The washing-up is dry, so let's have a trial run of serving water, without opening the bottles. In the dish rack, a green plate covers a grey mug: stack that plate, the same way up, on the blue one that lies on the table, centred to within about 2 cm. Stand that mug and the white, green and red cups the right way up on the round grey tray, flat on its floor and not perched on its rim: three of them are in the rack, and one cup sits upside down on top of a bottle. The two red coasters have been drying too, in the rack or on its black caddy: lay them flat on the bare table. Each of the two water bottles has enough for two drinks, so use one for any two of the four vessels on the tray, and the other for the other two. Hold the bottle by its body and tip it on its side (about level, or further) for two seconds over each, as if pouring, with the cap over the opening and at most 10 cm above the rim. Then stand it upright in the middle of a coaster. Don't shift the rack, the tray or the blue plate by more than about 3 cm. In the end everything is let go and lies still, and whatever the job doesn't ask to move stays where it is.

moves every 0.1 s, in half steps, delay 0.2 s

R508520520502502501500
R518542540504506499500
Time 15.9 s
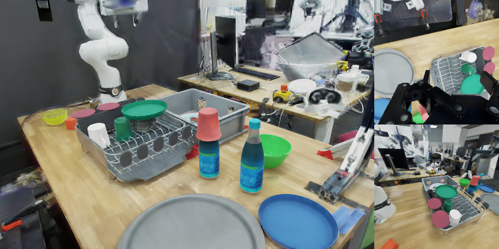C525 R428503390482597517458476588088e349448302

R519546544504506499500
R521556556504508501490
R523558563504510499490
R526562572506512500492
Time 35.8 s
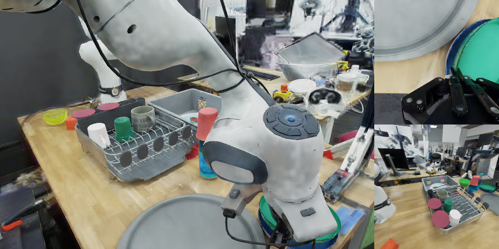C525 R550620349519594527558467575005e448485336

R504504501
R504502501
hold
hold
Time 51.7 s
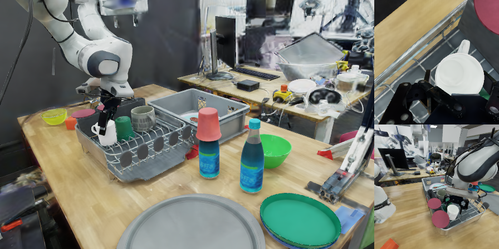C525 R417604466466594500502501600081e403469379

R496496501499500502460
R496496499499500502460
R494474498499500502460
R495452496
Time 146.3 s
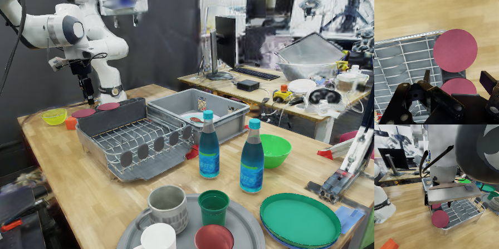C525 R401583484500600499450501586087e395464378

R500556519
R500544519
R498538518
R497532520
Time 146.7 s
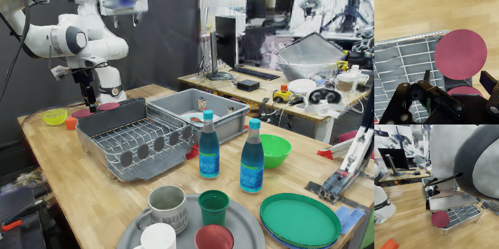C525 R401590483499600498450501586087e396467380

R497530520
R494524517
R491520514
R490518511
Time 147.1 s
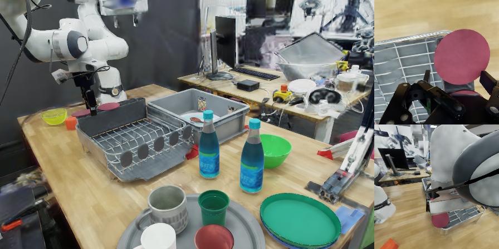C525 R401593484499600498450501586087e396468381

R489518509
R489518509
R490516509
R493514508
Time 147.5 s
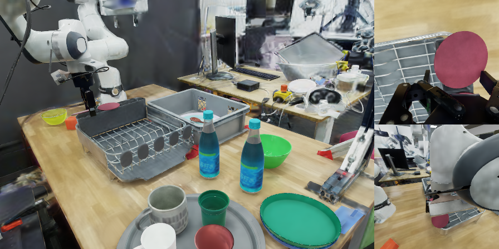C525 R400593484499600498450501586087e396468381

R495514509
R497512509
R497512509
R497512509
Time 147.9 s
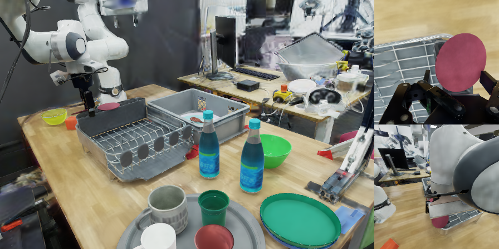C525 R399594483499600499450501586087e395468382

R497512509
R499510508
R500508506
R501504504
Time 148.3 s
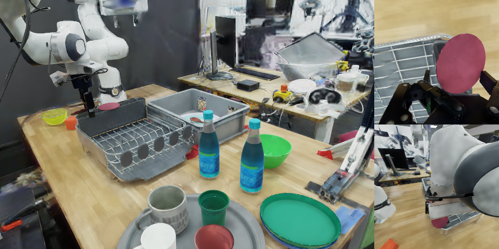C525 R399595484500600500450500586087e395469382

R502500505
R502496505
R502496505
R502496505
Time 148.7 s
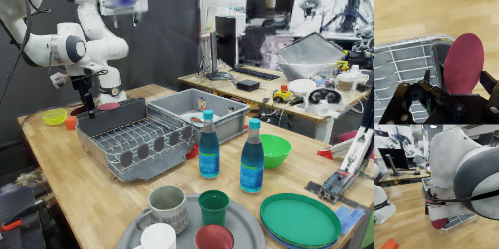C525 R399596484499600500450500586087e396469382

R501498503
hold
hold
hold
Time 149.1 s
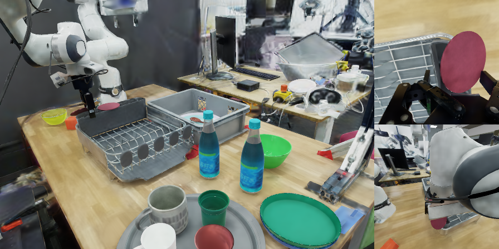C525 R399595485500600500450499587087e396469382

hold
R500498500
R500494500
R499490497
R499486497
R499484496
R498482493
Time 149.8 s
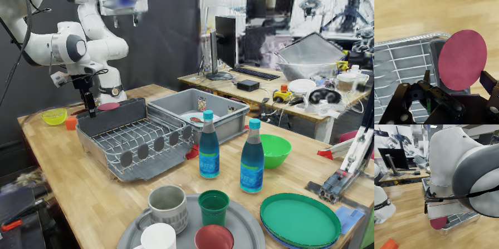C525 R399595485500600501450499587087e396469382

R497480490
R497478490
R496474488
R496470488
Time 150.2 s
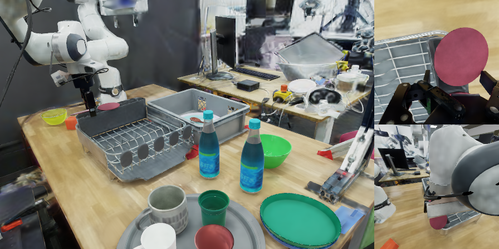C525 R400594486500600501450499587087e396469382

R499466491496508499500
R502464494496514501500
R504462499497520501500
R506464502497524501500
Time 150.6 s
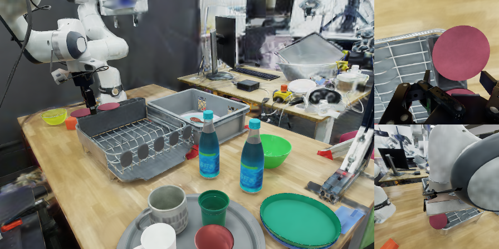C525 R400592487500600501452499587087e395469382

R503470497497518501500
R499478491497512503500
R494484487497506503500
R492486487495504502500
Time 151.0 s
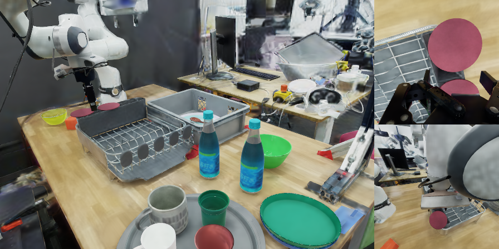C525 R402589489501600502460499591087e395469382

R490486486495504502500
R492486487497504503500
R491488489
R495490490
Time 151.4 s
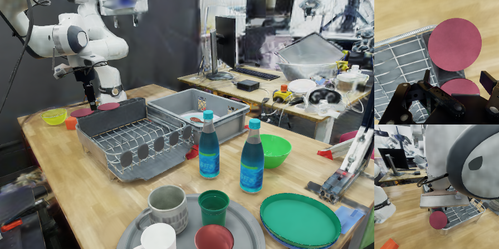C525 R402589488501600501461500592087e395468382

R497496490
R499500491
R501502492
R500504494
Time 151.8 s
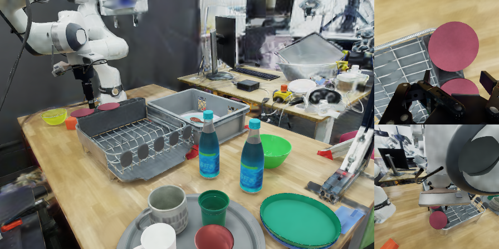C525 R401587488500600500463500593087e394468381

hold
hold
hold
R501500504
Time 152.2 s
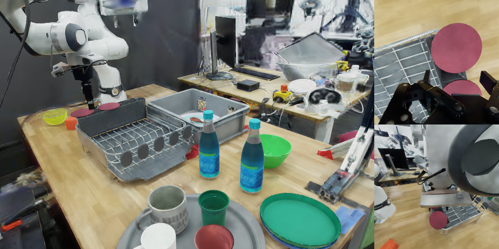C525 R401587487500600500463501593087e394467381

R501500504
R501500504
R501500504
R501500504
R501500504
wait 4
